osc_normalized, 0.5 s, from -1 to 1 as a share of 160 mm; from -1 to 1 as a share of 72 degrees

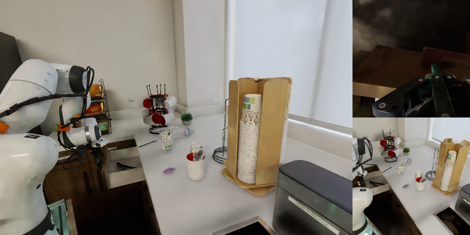R 280 539 -65, 4 -1 -100, 12 99 -1, 0. Camera 135 -560 521, 55 79 -27, 81 -58 -6

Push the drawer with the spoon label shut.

[0.622, -0.185, 0.000, -0.067, -0.219, 0.000, 0.99]
